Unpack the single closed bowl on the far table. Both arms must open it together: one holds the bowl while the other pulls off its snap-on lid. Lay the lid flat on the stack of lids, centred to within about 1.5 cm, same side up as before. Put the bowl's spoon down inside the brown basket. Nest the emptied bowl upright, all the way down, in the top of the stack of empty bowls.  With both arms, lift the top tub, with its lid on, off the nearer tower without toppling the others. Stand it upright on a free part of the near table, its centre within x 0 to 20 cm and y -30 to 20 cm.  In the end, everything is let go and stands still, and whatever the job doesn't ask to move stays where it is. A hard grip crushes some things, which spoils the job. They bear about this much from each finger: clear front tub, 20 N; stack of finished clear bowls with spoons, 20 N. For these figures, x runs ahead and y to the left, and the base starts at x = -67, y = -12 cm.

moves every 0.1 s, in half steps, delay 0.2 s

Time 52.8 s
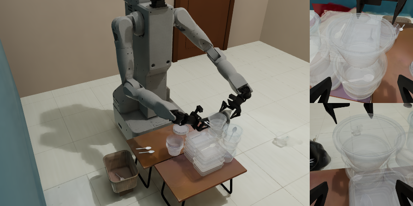C535 R579776592584543533537501407089e463750656 L614774609430543443437501578088e611730738 E500560

R505492496 L495500497
R505492496
R505492496
R502492496
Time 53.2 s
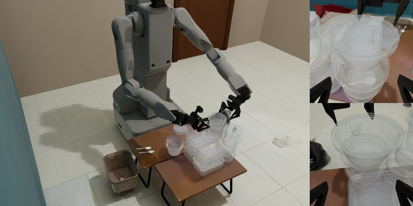C535 R579776591584543533536501407089e463750656 L613775608430542443437500578088e610731738 E500560

R502492496
R501494498
R503496499 L499496497
R500496500 L499496497
L498496499
hold
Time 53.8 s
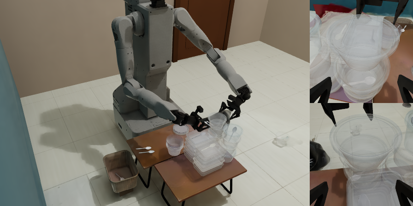C535 R579776591584543533536501407089e463750656 L613775608430542443437501578088e610731737 E500560

hold
R516508504501500498500 L490512493
R533518506 L481524485
R544522510 L471528478501500503500
R546512511 L469520477
R532504508 L483508482
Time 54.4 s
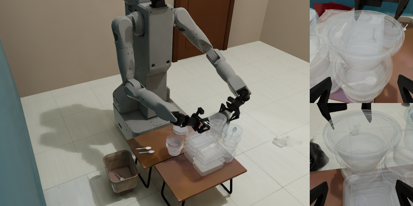C535 R583780591584543532535502406089e466749655 L610779606429543443437500578088e608732735 E500560

R525498504e503492486 L487500486
R521498507e499492486 L487498486
R518500505 L487496486
R509498496 L490496490
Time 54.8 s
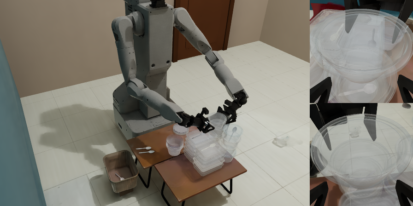C535 R590780595584542534537501407089e469748655 L606781603429542443437500578088e606734733 E500560

R511496501 L490498490
R512496502 L491496491
R514496503 L490496488
R518494505e499492488 L488496489
